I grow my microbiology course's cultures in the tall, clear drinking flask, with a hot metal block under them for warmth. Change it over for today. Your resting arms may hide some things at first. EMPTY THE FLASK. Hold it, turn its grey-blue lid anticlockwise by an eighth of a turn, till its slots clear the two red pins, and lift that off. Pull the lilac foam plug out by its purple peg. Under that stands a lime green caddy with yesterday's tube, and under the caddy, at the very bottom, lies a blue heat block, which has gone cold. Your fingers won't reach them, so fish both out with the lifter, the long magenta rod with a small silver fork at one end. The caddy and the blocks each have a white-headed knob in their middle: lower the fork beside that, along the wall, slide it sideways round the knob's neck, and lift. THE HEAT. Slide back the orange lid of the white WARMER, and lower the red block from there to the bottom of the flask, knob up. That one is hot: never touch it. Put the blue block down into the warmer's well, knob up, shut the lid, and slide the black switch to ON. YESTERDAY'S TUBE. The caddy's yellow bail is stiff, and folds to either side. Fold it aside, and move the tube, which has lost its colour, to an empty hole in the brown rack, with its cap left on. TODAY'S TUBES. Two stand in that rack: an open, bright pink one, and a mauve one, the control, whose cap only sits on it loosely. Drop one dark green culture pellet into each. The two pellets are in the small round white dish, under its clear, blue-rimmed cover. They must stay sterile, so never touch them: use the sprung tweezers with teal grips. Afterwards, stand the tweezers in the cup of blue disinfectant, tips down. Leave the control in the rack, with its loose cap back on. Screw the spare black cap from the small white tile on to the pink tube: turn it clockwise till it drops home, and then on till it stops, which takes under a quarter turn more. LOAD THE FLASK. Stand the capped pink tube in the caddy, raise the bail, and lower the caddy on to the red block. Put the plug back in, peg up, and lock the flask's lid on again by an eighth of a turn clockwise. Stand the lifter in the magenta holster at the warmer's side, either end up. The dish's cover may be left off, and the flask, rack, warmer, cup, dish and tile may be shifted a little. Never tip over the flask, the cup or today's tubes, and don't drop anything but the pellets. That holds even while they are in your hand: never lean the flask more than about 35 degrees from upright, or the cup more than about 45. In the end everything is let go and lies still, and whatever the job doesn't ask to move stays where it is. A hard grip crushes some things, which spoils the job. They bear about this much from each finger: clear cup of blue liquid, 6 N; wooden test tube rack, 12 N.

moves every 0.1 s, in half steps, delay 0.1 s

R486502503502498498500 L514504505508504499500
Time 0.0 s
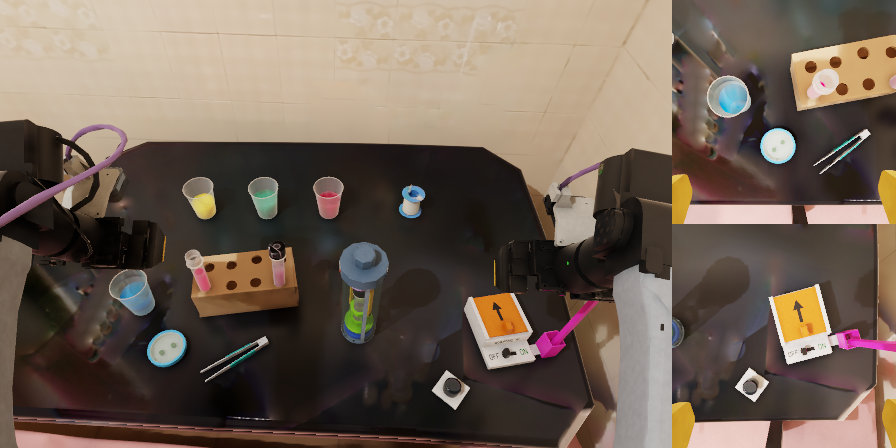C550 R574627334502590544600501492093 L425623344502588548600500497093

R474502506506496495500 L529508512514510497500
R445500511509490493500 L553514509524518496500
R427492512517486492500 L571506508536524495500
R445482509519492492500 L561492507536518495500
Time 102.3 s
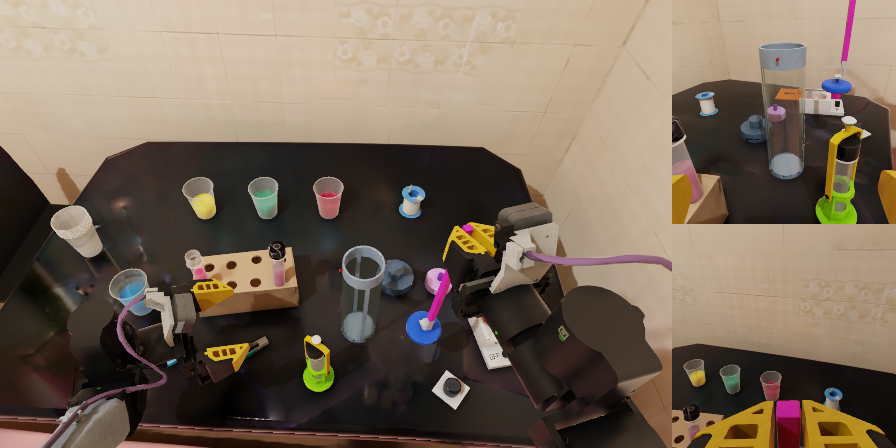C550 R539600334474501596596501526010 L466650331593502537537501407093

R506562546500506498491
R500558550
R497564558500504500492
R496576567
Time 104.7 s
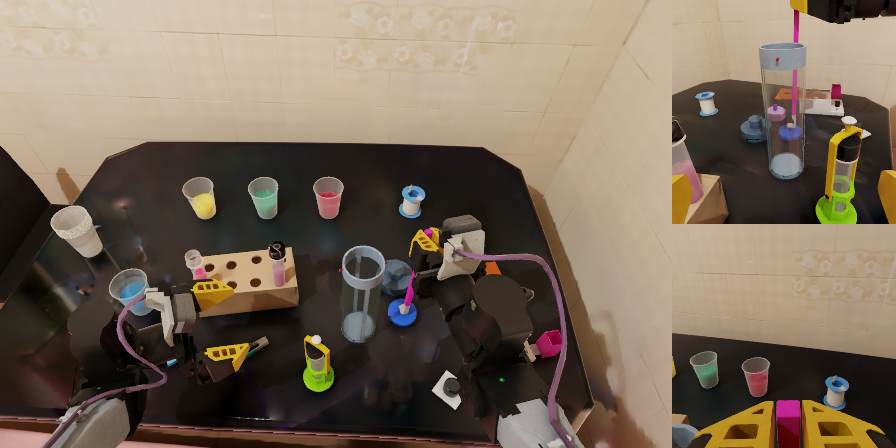C550 R536627355476501597597501524010 L466650331593502537537501407093

R498548502488500497491
R498550502488500497491
R500550502488500497492
R500550504488500497492
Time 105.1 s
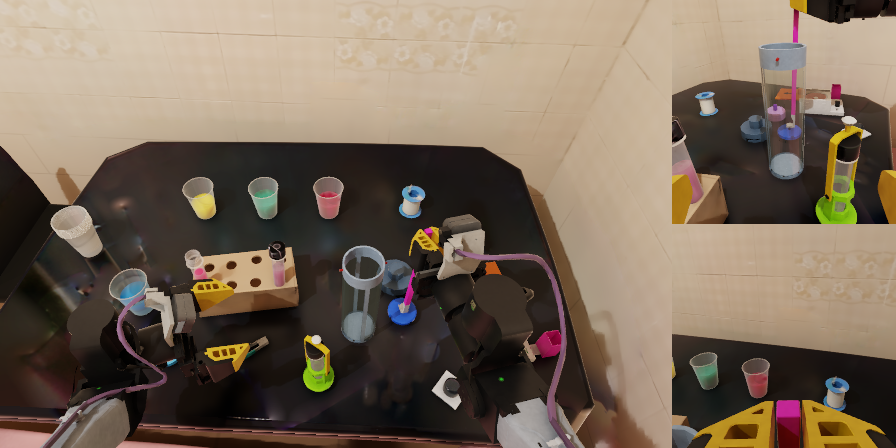C550 R536627355476500597597501524010 L466650331593502537537501407093

R500544504488500497492
R498528502492500497492
R500520500494500499491
R500520500494500499492
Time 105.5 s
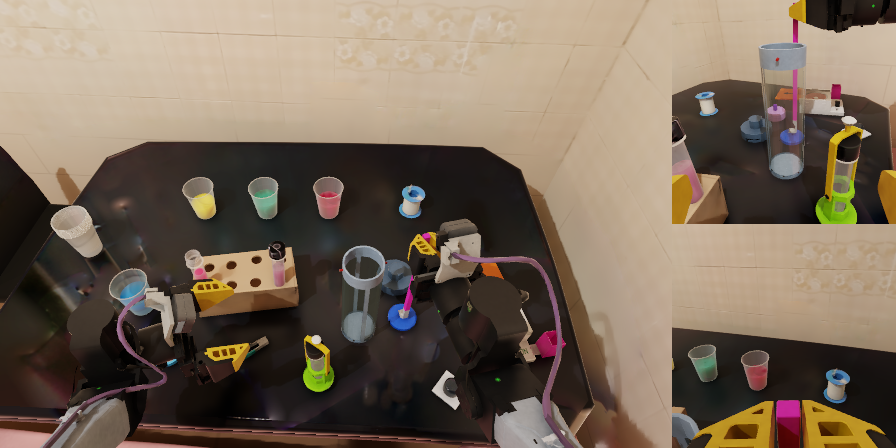C550 R536630356476502597597501524010 L466650331593502537537501407093

R500520500492500499492
R500518500494500499491
R500516500494500499492
R500516500494500499492
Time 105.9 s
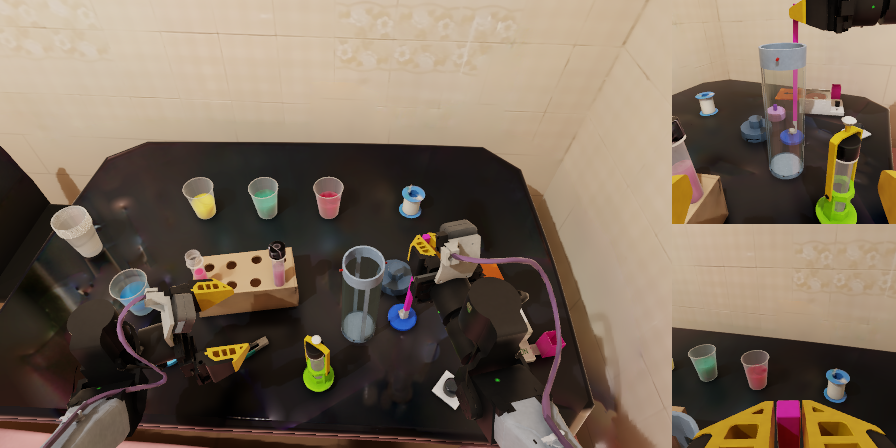C550 R536631356476503597597501524010 L466650331593502537537501407093

R500514500494500499491
R500512500
R500512500
R500510500
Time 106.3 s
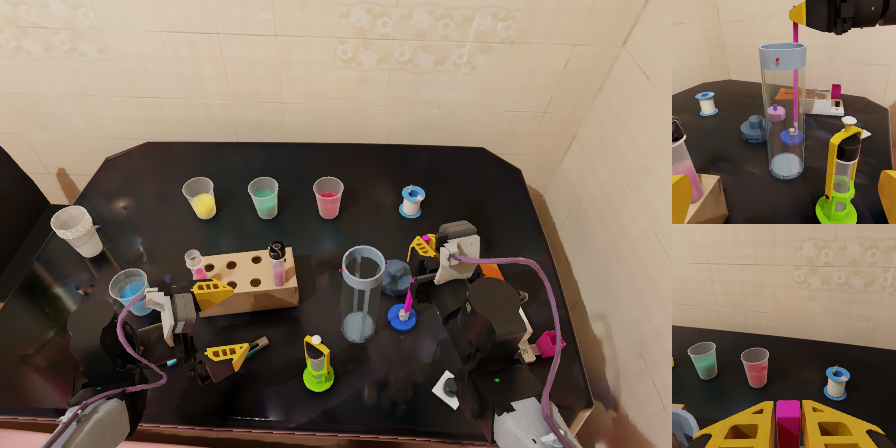C550 R536631356476504597597501524010 L466650331593502537537501407093

R500506500
hold
hold
hold
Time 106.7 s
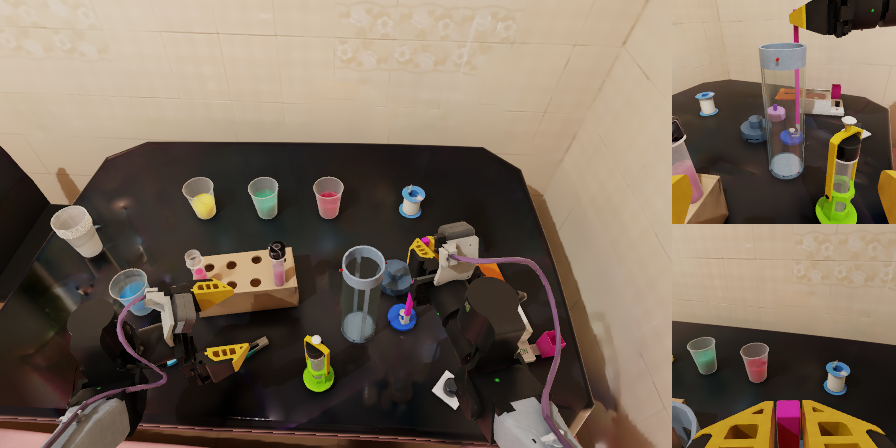C550 R536632356476505597597501524010 L466650331593502537537501407093

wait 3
R501506492
R505510484496500498492
R508512471
R509514463
R507492469500500500492
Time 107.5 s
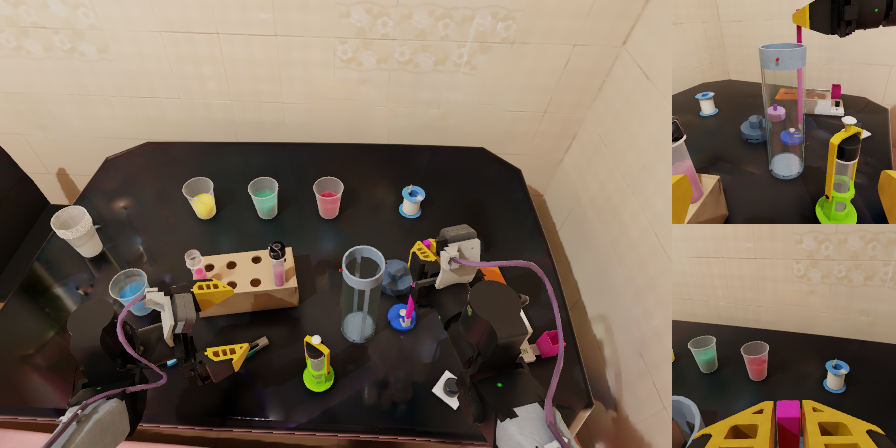C550 R537632353476506597597501524010 L466650331593502537537501407093

R504472480504500500491
R503466490
R501462494
R502450496504500500491
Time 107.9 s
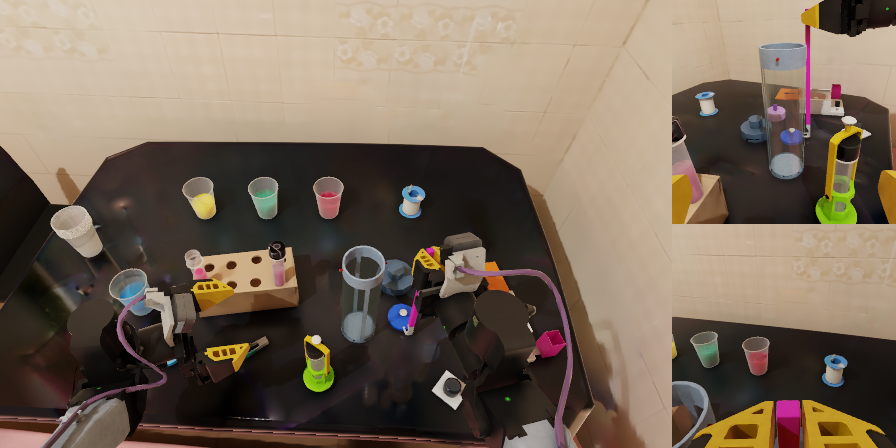C550 R537633351476508597597501524010 L466650331593502537537501407093

R500438498
R502436496508500501492
R502444496508500501492
R501460494506500501492
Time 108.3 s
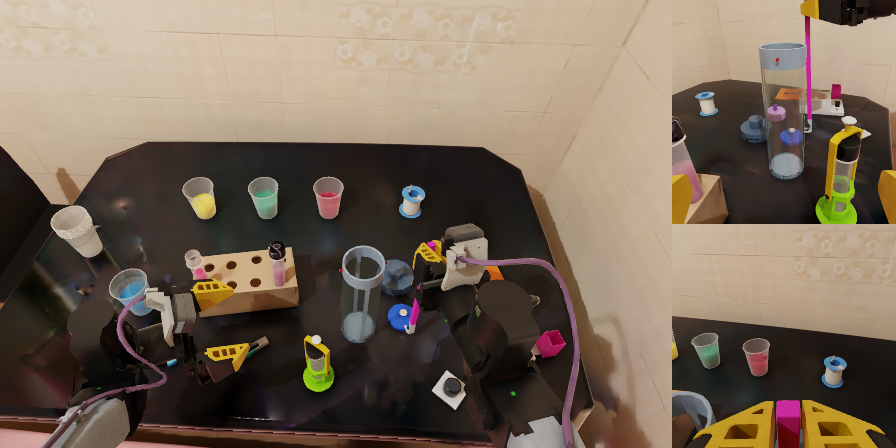C550 R537629351476509597597501524010 L466650331593502537537501407093

R502464496508500501492
R502464496510500501492
R502460496510500501492
R502460496510500501491
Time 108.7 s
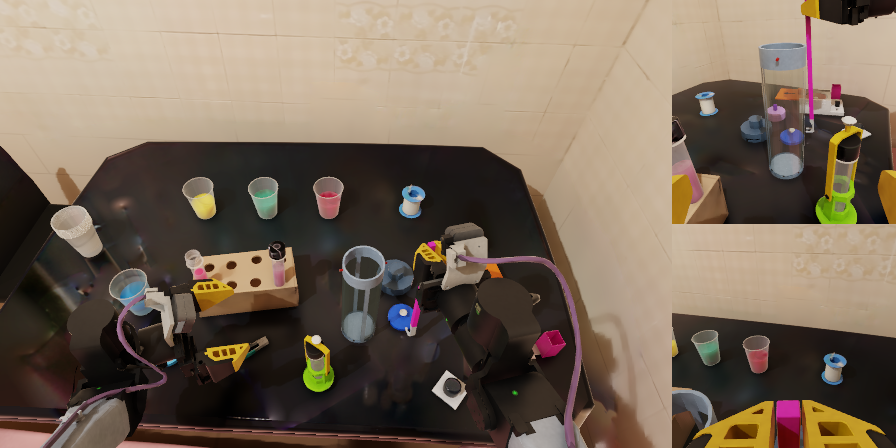C550 R537629351476510597597501524010 L466650331593502537537501407093

R502462496510500501492
R502474496508500501492
R502488500
R500496502
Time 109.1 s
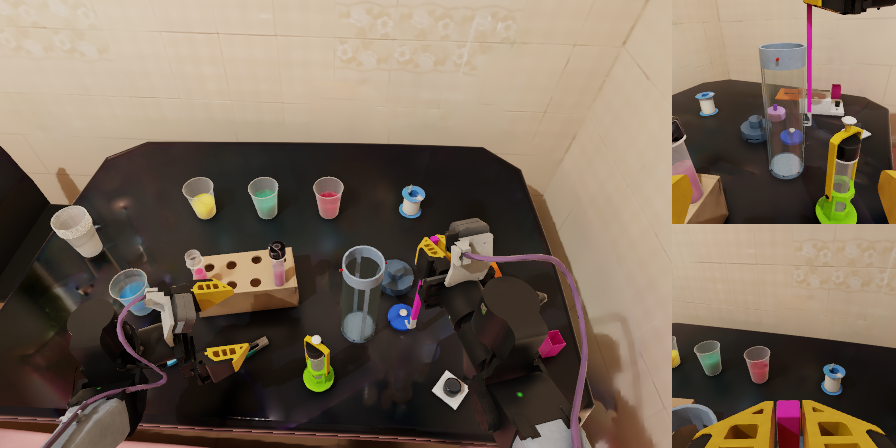C550 R538625350476506597597501524010 L466650331593502537537501407093

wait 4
R500488498
R501480494
R513462487500504500492
R525452482498506498492
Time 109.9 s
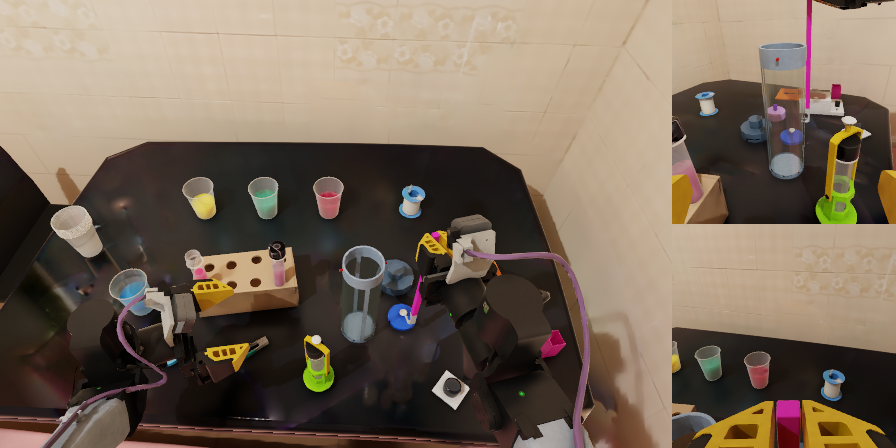C550 R538620350476504597597501524010 L466650331593502537537501407093

R557444481496518498491
R581446483492528499492
R592476492488532499491
R592504498486532499491
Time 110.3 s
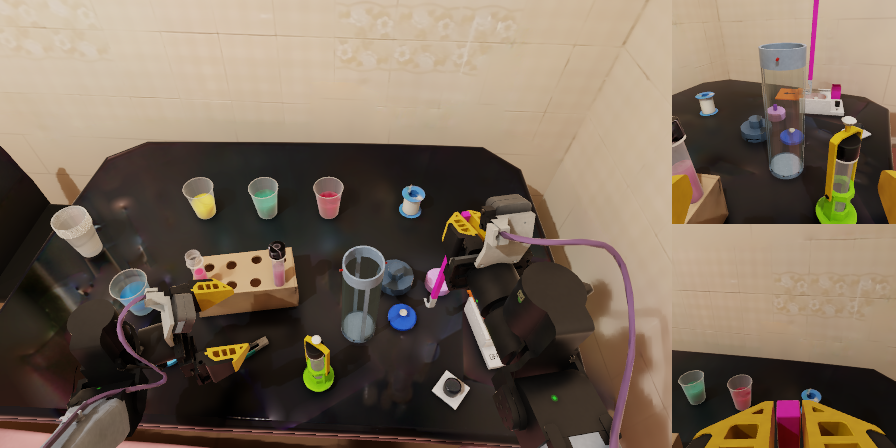C550 R549605348488499599599500512010 L466650331593502537537501407093

R587526505484530499491
R585538507484530501492
R583538509488528501492
R585542511490530501492
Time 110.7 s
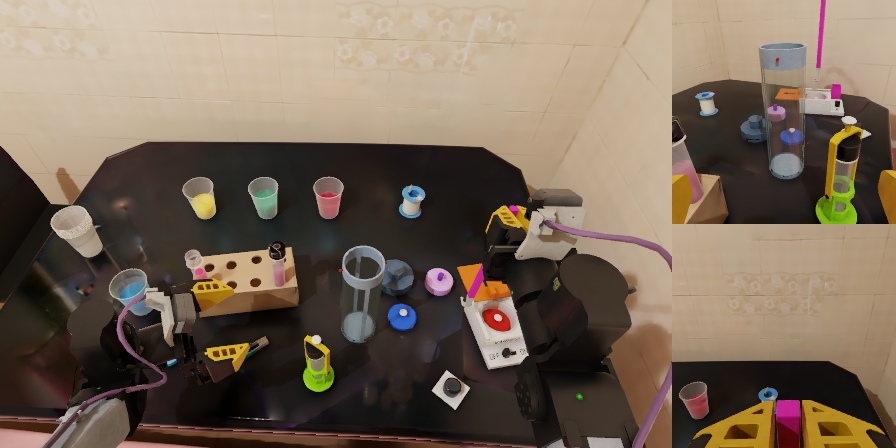C550 R564606348506502600600500494010 L466650331593502537537501407093

R557538509492520501491
R551546510494518501491
R553552509496518500492
R561558509496520500491
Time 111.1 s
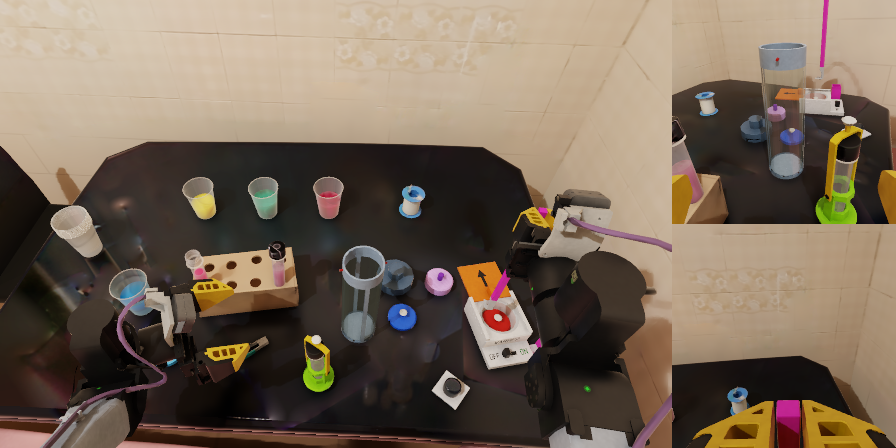C550 R573609349517503598598500483010 L466650331593502537537501407093

R553554507496516502491
R533548505498510500492
R516546505
R508548505
